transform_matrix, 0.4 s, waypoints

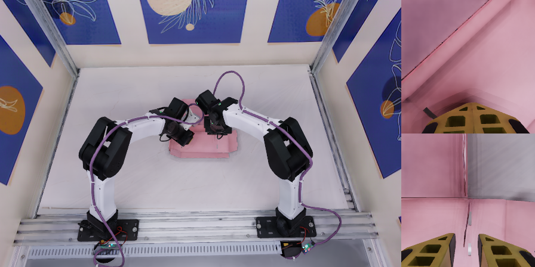R 362 -82 65, 33 -2 -95, -4 -100 1, 22. L 352 36 15, 19 -38 -91, -69 -71 15, 0. Camera -179 -11 955, 51 -1 -86, -2 -100 0
right matrix: 0.945 -0.041 0.325 0.362 -0.035 -0.999 -0.025 -0.082 0.326 0.012 -0.945 0.065; gripper: 0.022
left matrix: 0.695 -0.693 0.192 0.352 -0.600 -0.706 -0.375 0.036 0.395 0.146 -0.907 0.015; gripper: 0.000

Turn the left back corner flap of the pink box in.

right matrix: 0.954 -0.032 0.297 0.365 -0.028 -0.999 -0.018 -0.081 0.297 0.009 -0.955 0.042; gripper: 0.023
left matrix: 0.720 -0.677 0.156 0.345 -0.604 -0.721 -0.339 0.042 0.342 0.150 -0.928 0.007
